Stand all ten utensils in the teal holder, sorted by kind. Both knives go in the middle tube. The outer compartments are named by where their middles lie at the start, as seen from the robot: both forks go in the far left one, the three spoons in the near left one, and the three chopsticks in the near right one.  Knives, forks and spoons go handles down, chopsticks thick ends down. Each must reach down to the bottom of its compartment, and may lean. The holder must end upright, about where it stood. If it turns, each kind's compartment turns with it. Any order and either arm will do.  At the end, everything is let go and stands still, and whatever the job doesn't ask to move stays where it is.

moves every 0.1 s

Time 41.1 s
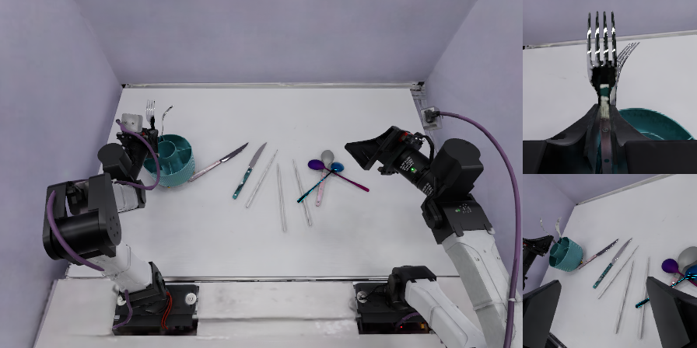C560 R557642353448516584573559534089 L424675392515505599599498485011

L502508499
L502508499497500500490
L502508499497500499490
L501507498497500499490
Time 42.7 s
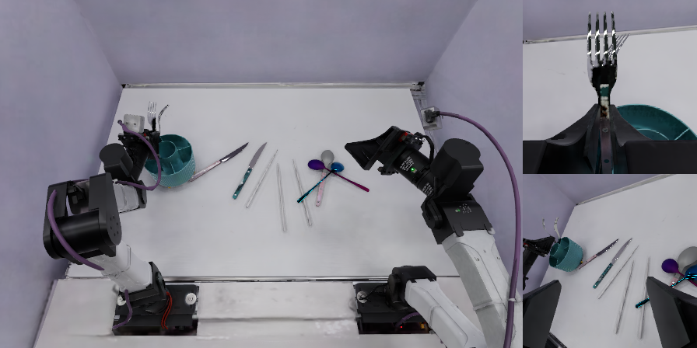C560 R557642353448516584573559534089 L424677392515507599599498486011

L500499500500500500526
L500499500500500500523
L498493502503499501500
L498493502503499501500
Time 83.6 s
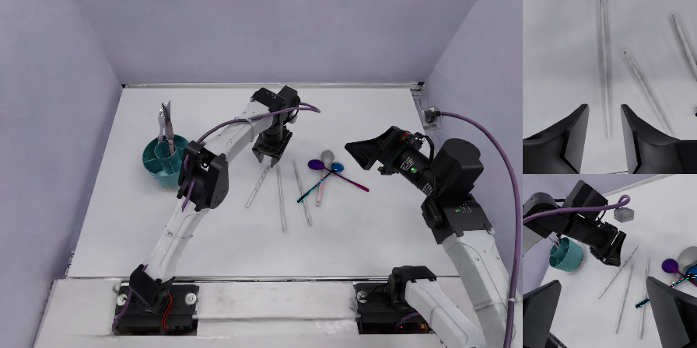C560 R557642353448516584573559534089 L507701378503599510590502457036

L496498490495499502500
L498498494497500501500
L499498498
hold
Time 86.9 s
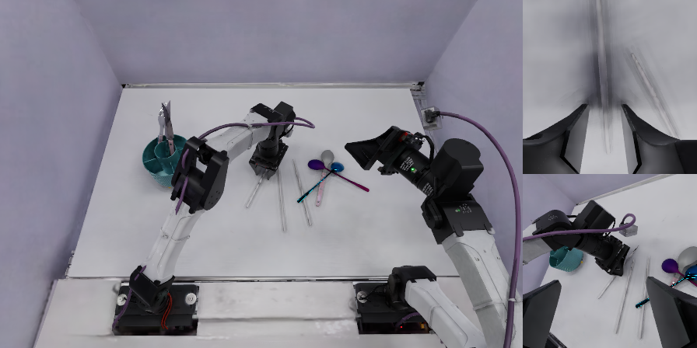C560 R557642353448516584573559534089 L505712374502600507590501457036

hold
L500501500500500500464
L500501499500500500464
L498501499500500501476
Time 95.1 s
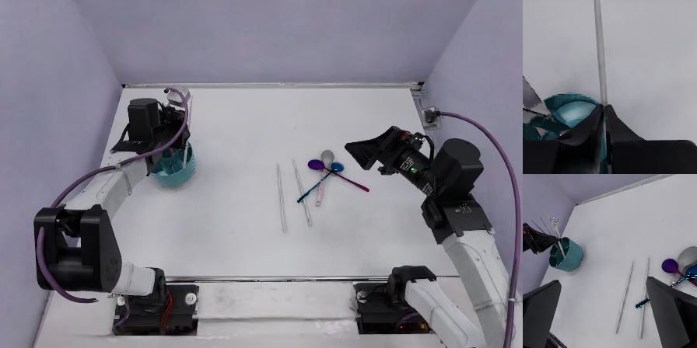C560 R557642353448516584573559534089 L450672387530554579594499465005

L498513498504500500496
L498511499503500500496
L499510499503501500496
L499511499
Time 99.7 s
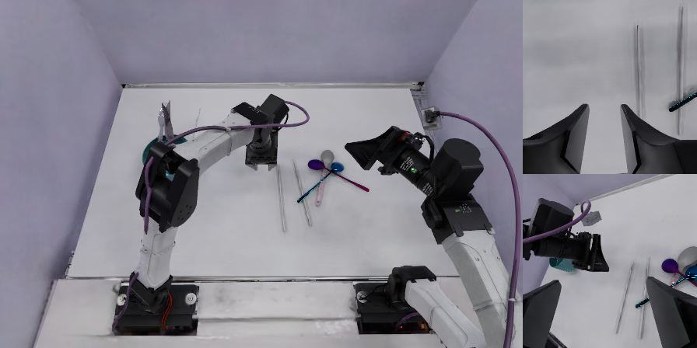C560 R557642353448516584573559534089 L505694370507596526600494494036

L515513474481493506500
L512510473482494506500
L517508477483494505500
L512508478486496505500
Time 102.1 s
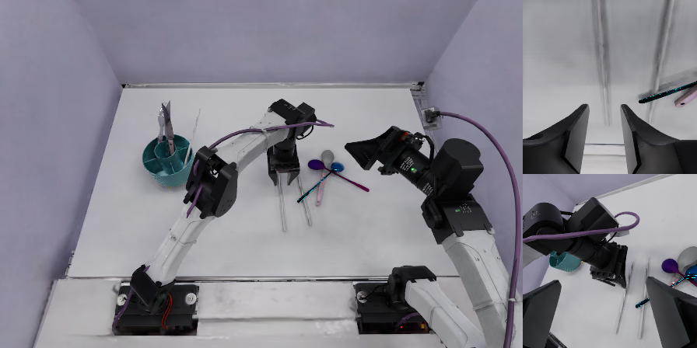C560 R557642353448516584573559534089 L517702361498600497600502505036

L498499499
hold
L500496502
L502494503
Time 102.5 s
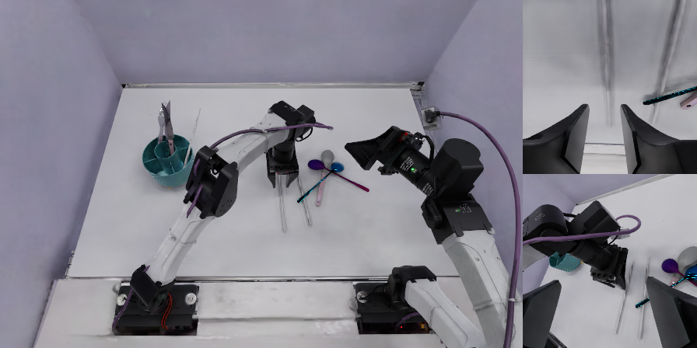C560 R557642353448516584573559534089 L516703360497600496600503504036

L502494503
L502494503
L502494503
L502495503
L501497502
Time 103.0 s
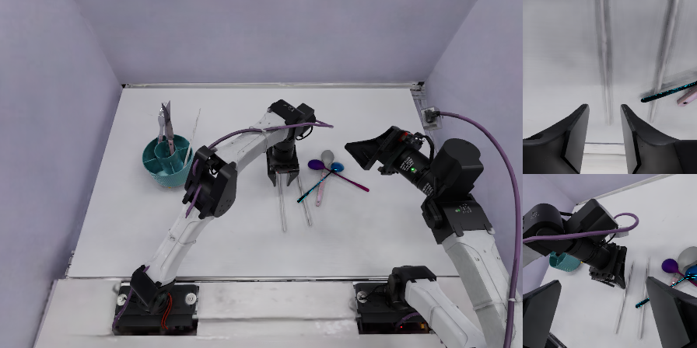C560 R557642353448516584573559534089 L517701360498600497600502505036

hold
hold
hold
hold
L499510499
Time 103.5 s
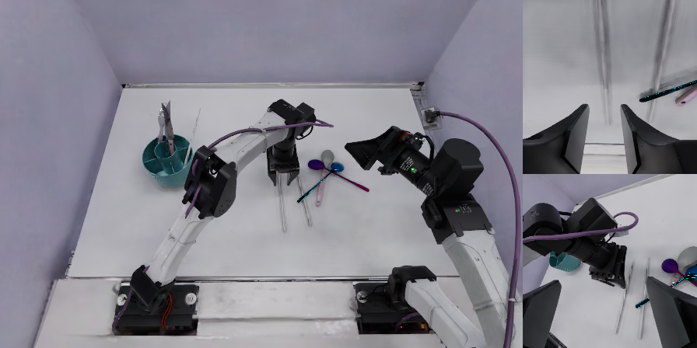C560 R557642353448516584573559534089 L517701361499600498600502505036

L500517498
L500521497
L502515500
L504512501
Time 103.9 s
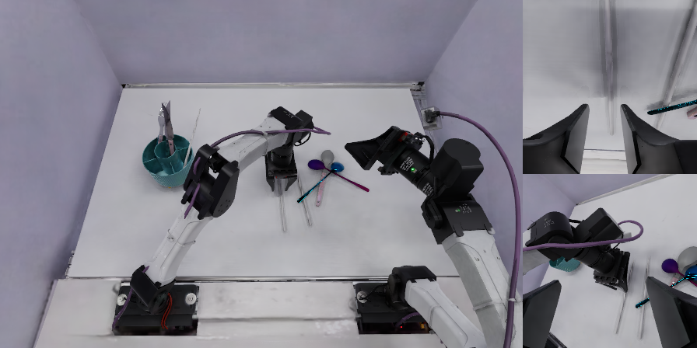C560 R557642353448516584573559534089 L515707359497600496600503504036

L505508502
L504508501
L504509500
L504508499
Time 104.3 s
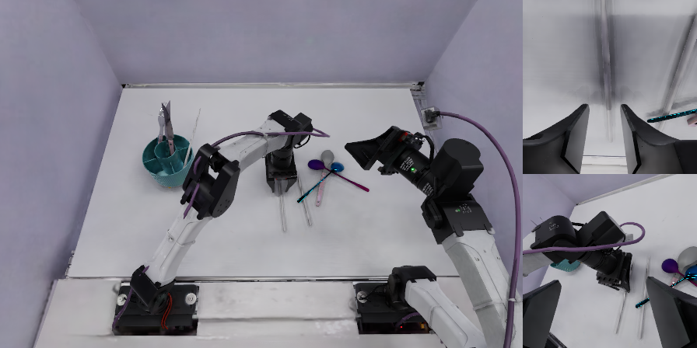C560 R557642353448516584573559534089 L516710359498600497600502505036

L504508499
L504508499
L504505499
L504503498
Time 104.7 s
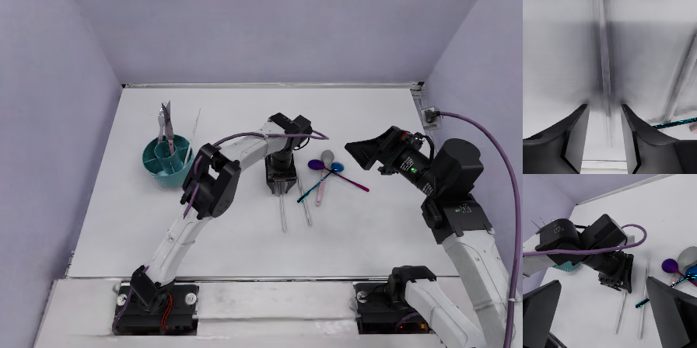C560 R557642353448516584573559534089 L516712359498600497600502505036

L503502498
L503502498
L503502498
L503502498
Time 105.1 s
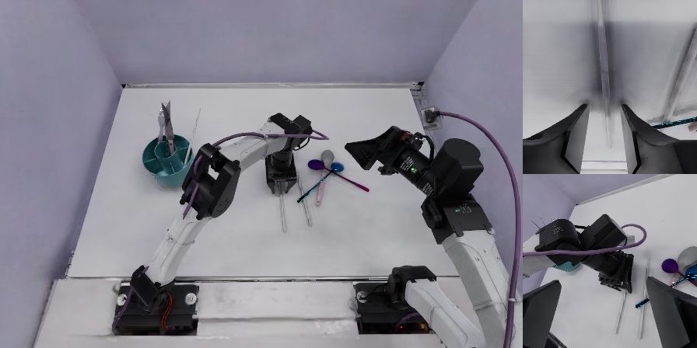C560 R557642353448516584573559534089 L516712359499600498600501504036

L502502498
L501502498
hold
hold
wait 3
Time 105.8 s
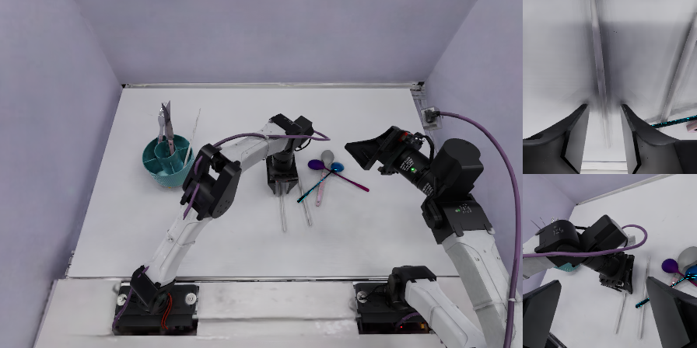C560 R557642353448516584573559534089 L517712359499600498600501505036

R500500500500500500460 L499501500499501501464
R500500500500500500460 L500501499499501501464
R500500500500500500460 L500501500499501501476
R500500500500500500484
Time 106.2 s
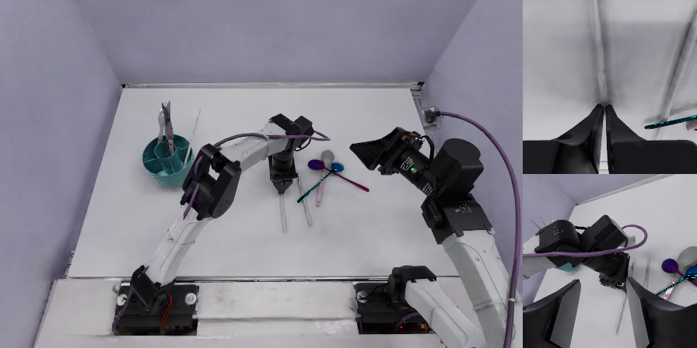C560 R557642353448516584573559534043 L517712359499600498600501505005

R500500500500500500488
hold
hold
L499504499
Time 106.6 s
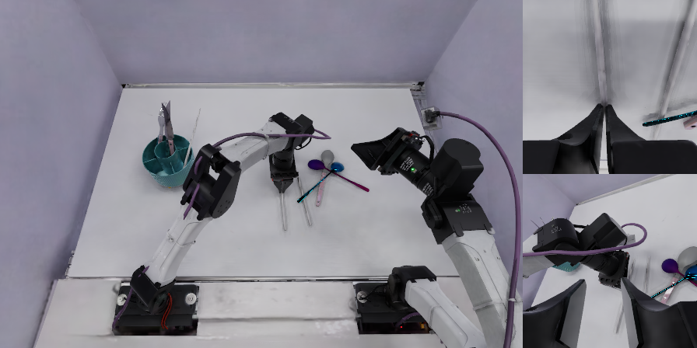C560 R557642353448516584573559534036 L517711359499600498600501505005

L498505498
L498504499
L499501499
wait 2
R498509501495502499500 L499487500501500500496
R496518502489505498500 L498473501502501500496
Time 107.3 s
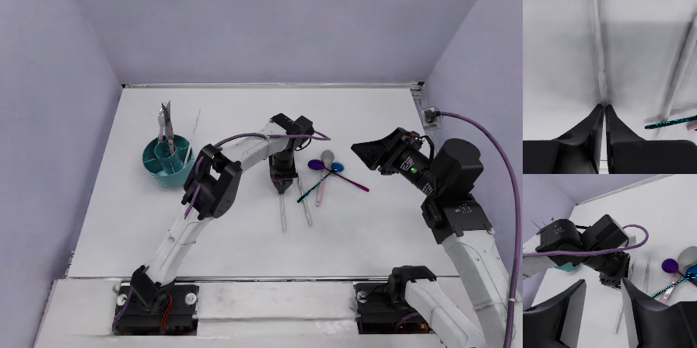C560 R557642353449516584573560533036 L517712359498600497600502504005

R494525503484507497500 L494461504505502499496
R493530504481509497500 L491450508509503498496
R496528505480511496500 L484446512514505498496
R498526505481512496500 L478440517519506497496
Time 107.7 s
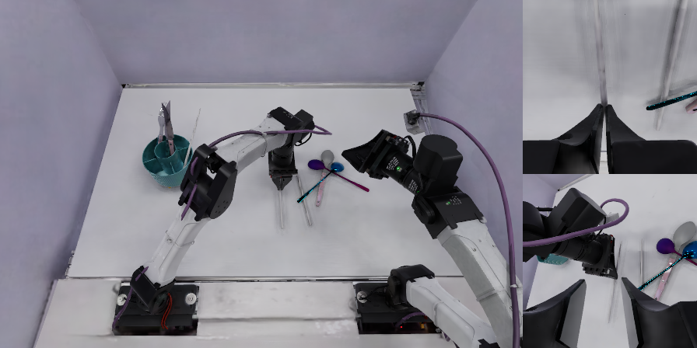C560 R554652354453533582577561519036 L515703359499600500600501500005

R499524505481513496500 L473441520523507498496
R499524504481513496500 L472446525525507497496
R499525504481513496500 L474452529526507497496
R499524503481513497500 L474455532527507497496
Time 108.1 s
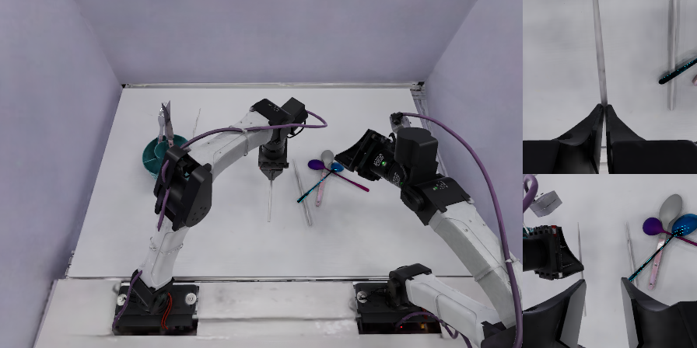C560 R552660355462549579580560502036 L509690360501599515600500492005

R499523502481512497500 L474455533528507497496
R498521502482512497500 L475453533528507496496
R497521502482512496500 L475450533529508496496
R497523501481512496500 L476449534529507495496
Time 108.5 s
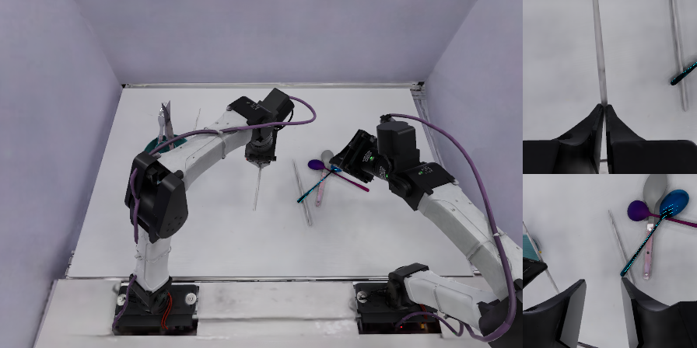C560 R551668356471565570582555482036 L501679366506594535598500482005

R497523500481512496500 L474450533529507496496
R498523500481512496500 L474451533529507496496
R497523499481512496500 L473452532528507496496
R497523499481512495500 L472452532528506496496
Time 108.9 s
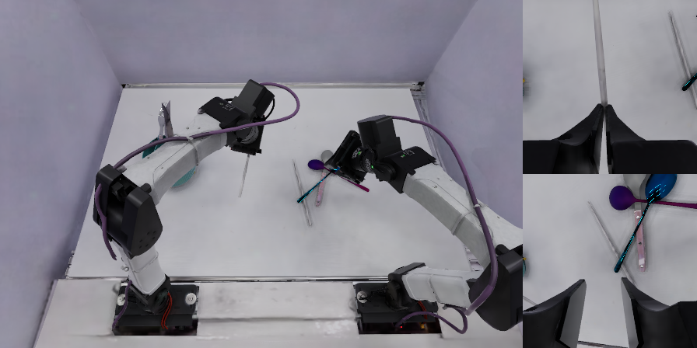C560 R549676357480578559581547465036 L493669371512585551597501474005

R497524498481512495500 L470452532527506496496
R497524498481512495500 L469453530527506496496
R498524497481511495500 L468454529526506496496
R498524496481511495500 L468456527524507495496
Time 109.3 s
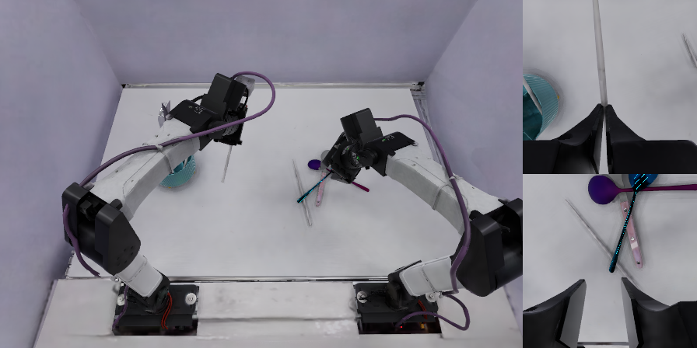C560 R548683358487588546579537451036 L483660376516575564595506470005

R497524496481511494500 L468458526523507495496
R496524495480511494500 L467460524522507495496
R496524494480511494500 L466465522520507495496
R497525493479511494500 L466466520518507495496
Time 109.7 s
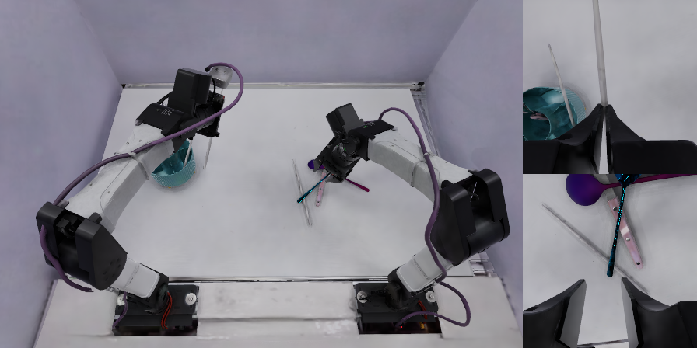C560 R546691360493595531575525438036 L470654381520566572594508467005

R498523492480510494500 L468470519517506495496
R498520491482509494500 L472473516515506496496
R498516490484508495500 L478477513513505496496
R499510488488506496500 L488479510512505497496
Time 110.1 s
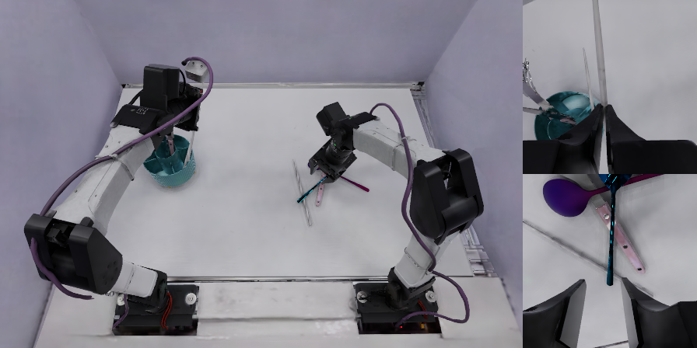C560 R545697361499598518570514430036 L460651385522562575593508465005

R499507488489505497500 L490480509511504497496
R498506488489504497500 L491482508511503497496
R497506490490503498500 L489481508510502497496
R498507490490503498500 L487482508510501497496
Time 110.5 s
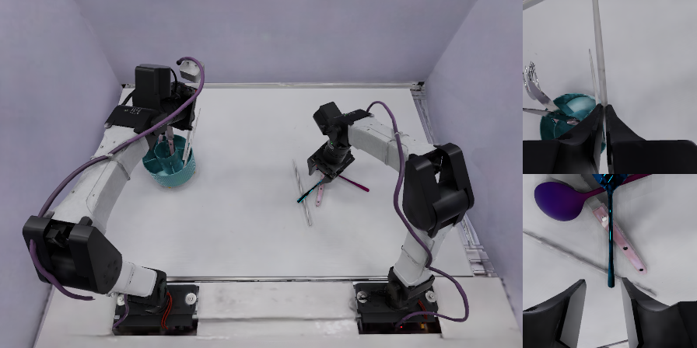C560 R544699361500599513568510427036 L458651385525561575592508463005

R499507488490503497500 L489481507510501497496
R499505489490503497500 L491481507510501497496
R499505490491503497500 L491481507510501497496
R499505489491503497500 L491481507510501497496
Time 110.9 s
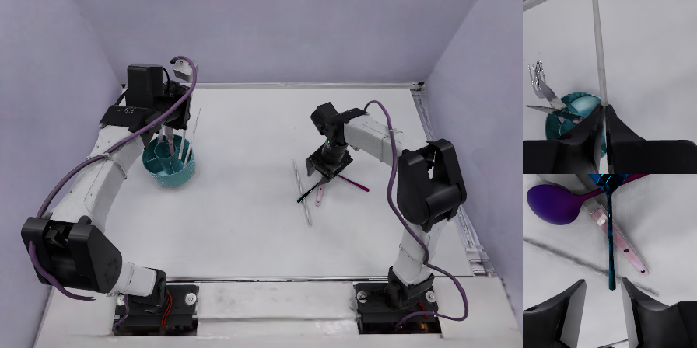C560 R543701361501600508567505426036 L454651386525561575592508463005

R500503488492502498500 L493482506510501498496
R500501488493502498500 L496482506510501498496
R501500488494501498500 L499482506510501498496
R501500489494501498500 L499482506510501498496
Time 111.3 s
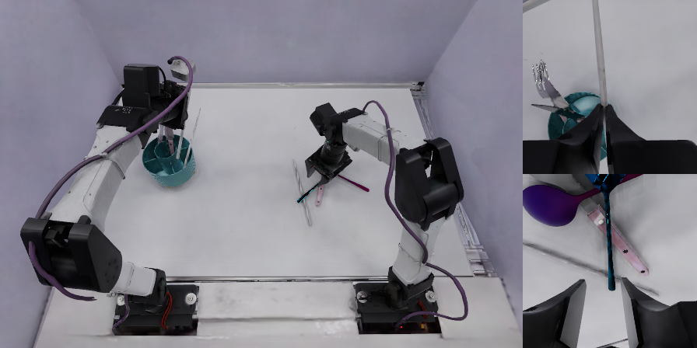C560 R543702361501600506566504425036 L453651386526561575592508462005

R501499489495501498500 L499482506510500498496
R501500490495501498500 L499482505509500498496
R501500491496500498500 L499482505509500498496
R500500494 L499484506507500498496
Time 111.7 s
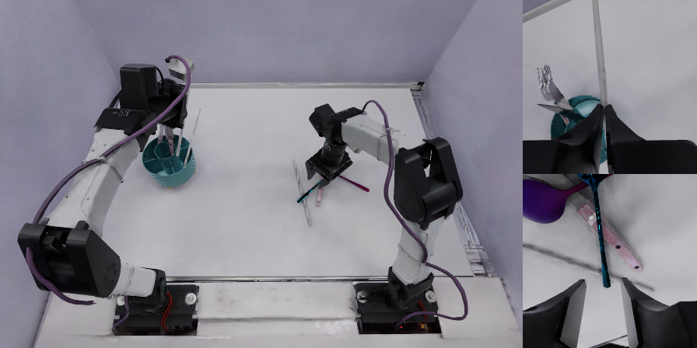C560 R543702359503600502566500424036 L453648386527556578592509462005

R500500497 L499491505505500498496
L500498504
L501502502
L501502500
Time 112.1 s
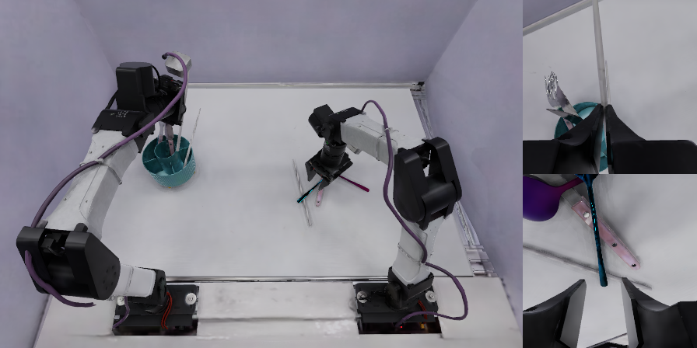C560 R543702358503600501566499425036 L453646388527553581592509463005

R500500502 L501503500
L500503499
L500503500
L500503500
L500503500
L500503500
L500503500
L500503500
R496505499501499500486 L498518498
R493510498501498500486 L496532497
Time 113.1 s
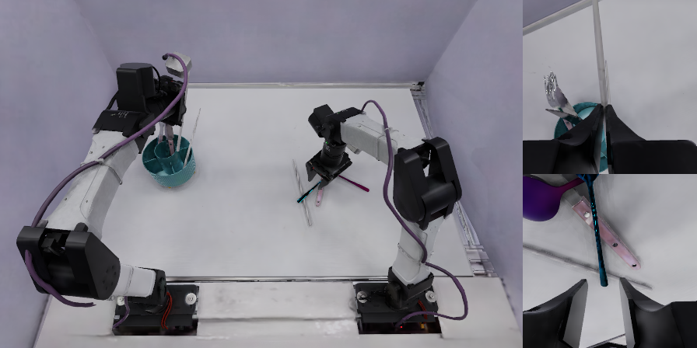C560 R543702358503600502566499425028 L453649387527554580592509462005

R493510498501498500490 L496530497
R494516496 L495526499
R496520494499498500500 L496517503506500500496
R499518494 L497511504507500500496
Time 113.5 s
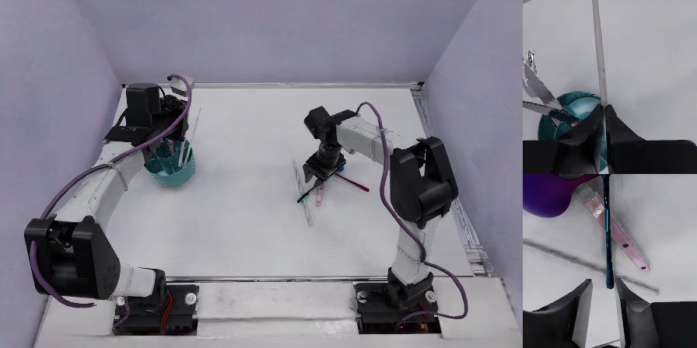C560 R541704359502600503567501426022 L451663385527558577593507463005

R500520493 L497514502506500500496
R500519493 L497509505507500500496
R501519493 L496511504507500500496
R501516493 L497505504506501500496
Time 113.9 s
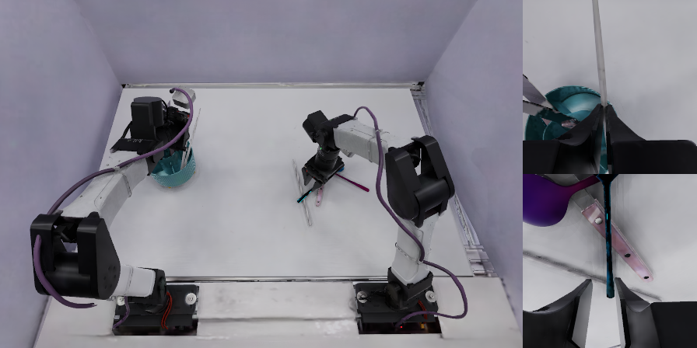C560 R540708359502600503568501426022 L451670384526558577593507463005

R501514493 L498502505507501500496
R501512493 L498500505506501500496
R502512492 L498504504505501501496
R502512492 L498504503504501501496
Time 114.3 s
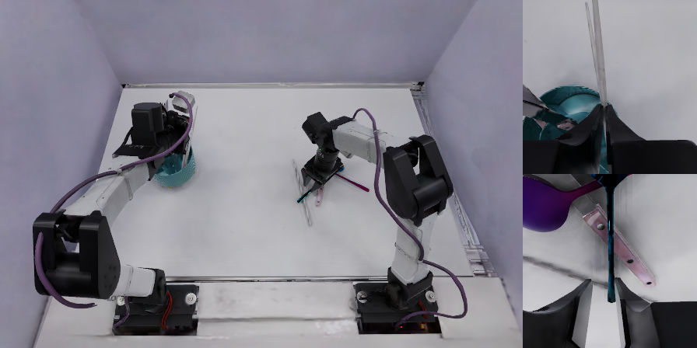C560 R540710359502600504568501426022 L450673384526556578593507464005

R502512492 L498504503504501501496
R502513492 L498504503504501501496
R502512491 L499502503503501501496
R503514491 L498503503503501501496
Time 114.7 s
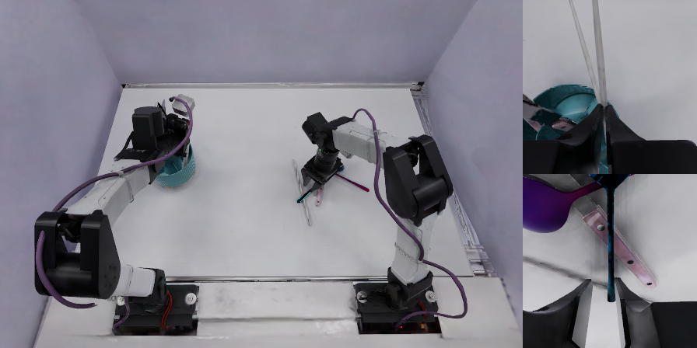C560 R540710359502600504568501426022 L450675384526555579593507464005

R503516491 L498504503503501501496
R503516491 L498505503
R503516490 L499503503
R503516490498499498500 L500501503
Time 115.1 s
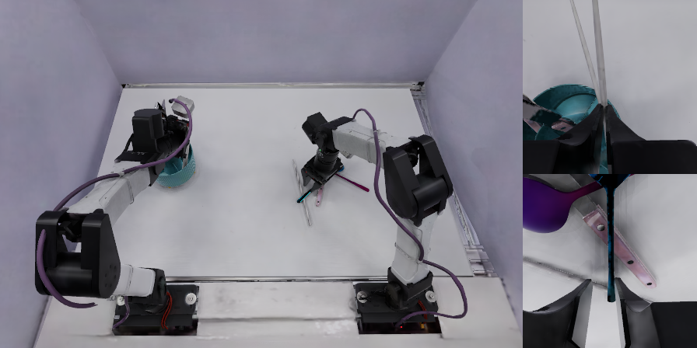C560 R540710359502600504568501426022 L449676384526554580593507464005

R503516490 L500500503
R503516490497499498500 L500500502
R503516490497499498500 L500501502
R503516490
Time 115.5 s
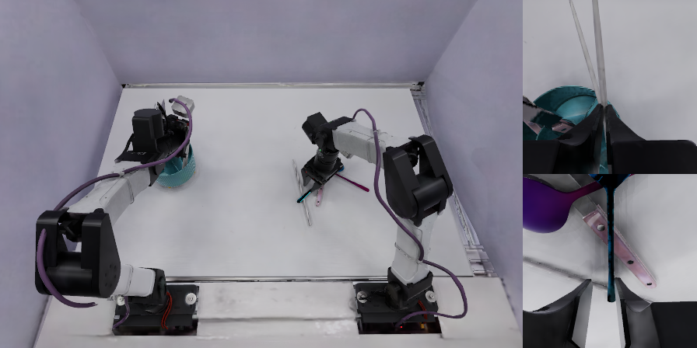C560 R540710359502600504568501426022 L449676385526553580593508464005

R503516490
R503516490
R503516490
R503516490
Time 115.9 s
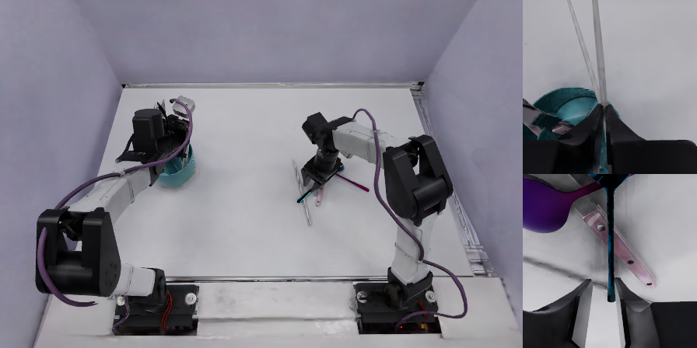C560 R540710359502600504568501426022 L449676385527553580593509463005

R503516490
R503516490
R503516490
R503516490 L500500500499500500532
R503516490 L499500500499500500532
R503516490 L499500500499500500528
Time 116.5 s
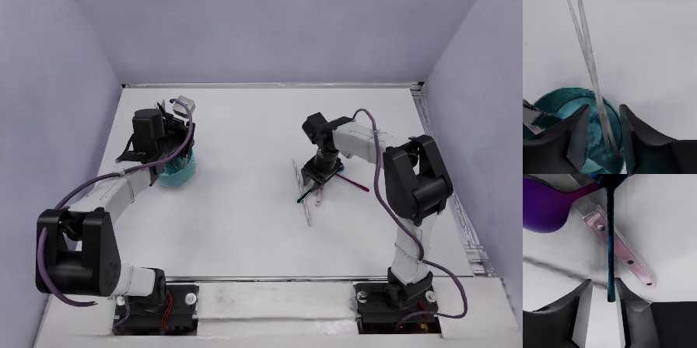C560 R540710359502600504568501426022 L449676385527553580593509463034

R503516490
R503516490
R503516490
R503516490
R503512490
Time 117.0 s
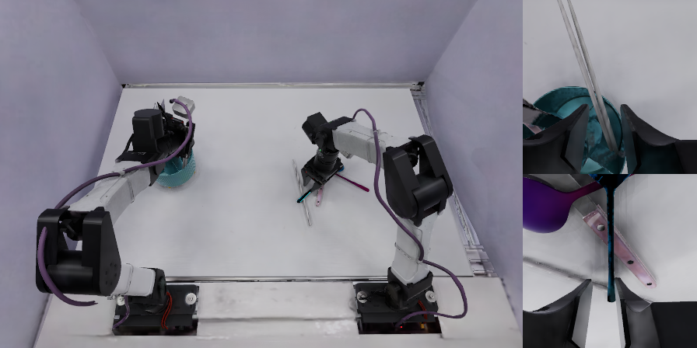C560 R540710359502600504568501426022 L449677385527554580593509463036

R503509490
R503506490 L501498500
R503503491 L500497501
R503504491 L501497501
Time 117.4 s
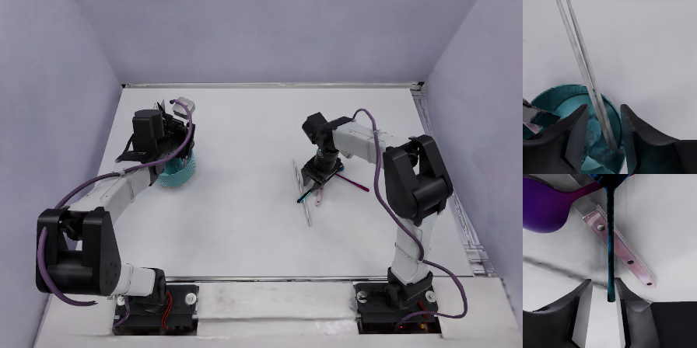C560 R540710359502600504568501426022 L449677384527555579593508463036

R503501491 L500496502
R503498492 L500496502
R503498492 L500496502
R502498492 L500498501
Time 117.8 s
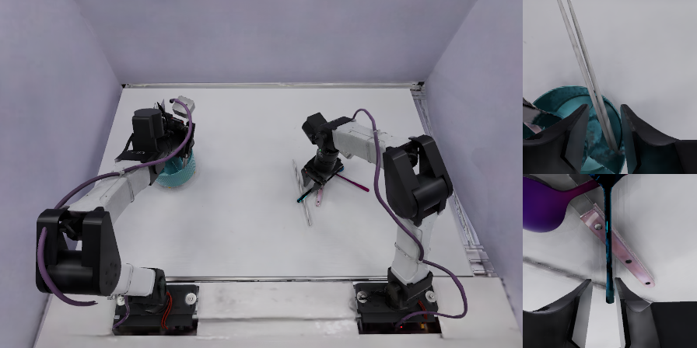C560 R540710358502600503568500426022 L449677385527554580593509463036

R502498493
R502498494
R502498495
R502498495
R502498495
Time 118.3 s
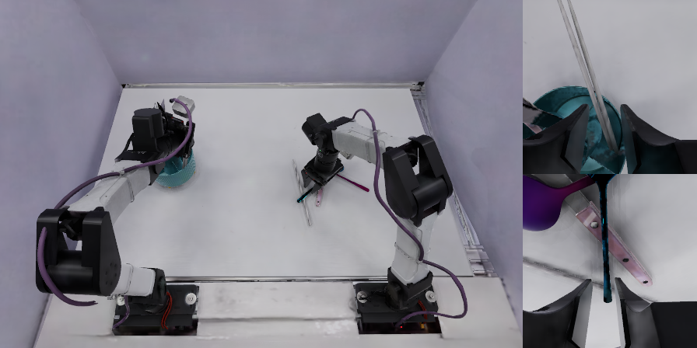C560 R540710358503600502568499427022 L449677385527554580593509463036

R501498496
R501498498
R501498499
R501498500
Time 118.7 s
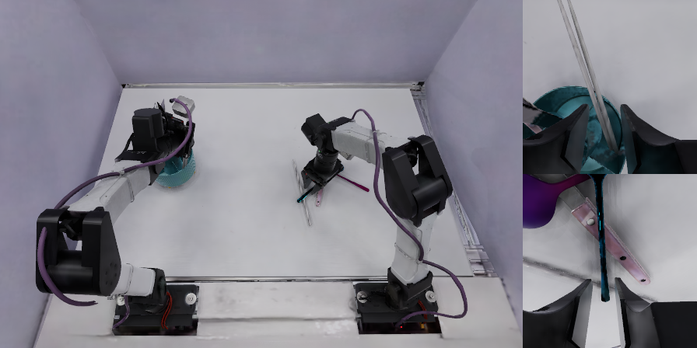C560 R540710357503600501568498427022 L449677385527554580593509463036

R501499500
hold
hold
hold
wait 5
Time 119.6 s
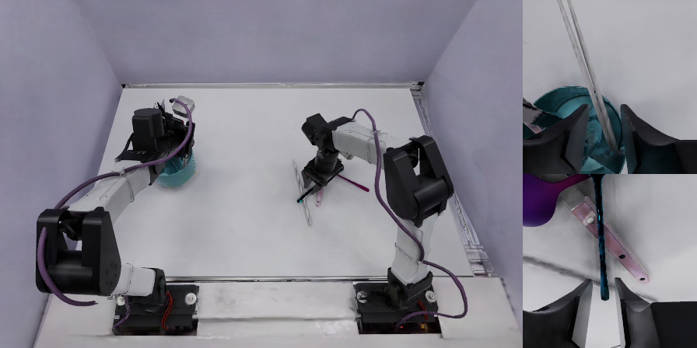C560 R540709357503600501568499427022 L449677385527554580593509463036

hold
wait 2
R500503501
R500506501
R500508501
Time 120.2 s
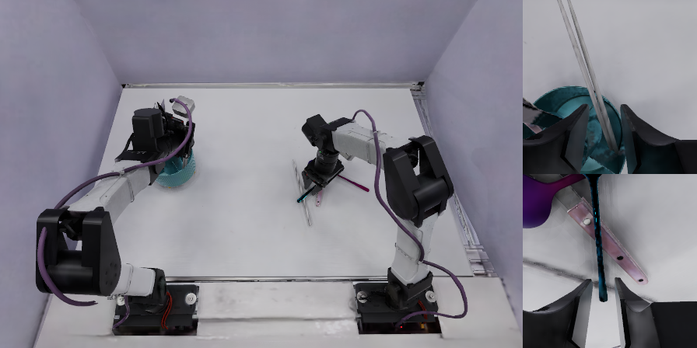C560 R541710356504600501568498427022 L449677385527554580593509463036

R499508502
R499508502
R499507503
R499507502
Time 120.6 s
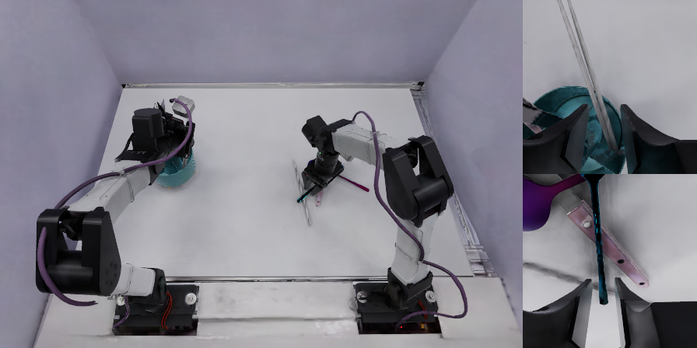C560 R541711356503600502568499427022 L449677385527554580593509463036

R500506501
R500506501
R500506500
R500506501
